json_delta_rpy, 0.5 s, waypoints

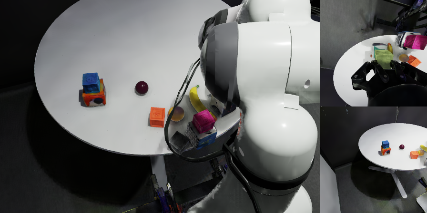R 452 -248 168, 0 1 -100, -21 98 1, 45. Camera -75 213 1025, 50 -19 -84, -35 -94 0

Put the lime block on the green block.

{"arm": {"position": {"x": 2.6, "y": -1.3, "z": 0.4}, "rotation": {"roll": -0.3, "pitch": -0.2, "yaw": -0.2}, "grip": 0.05}}
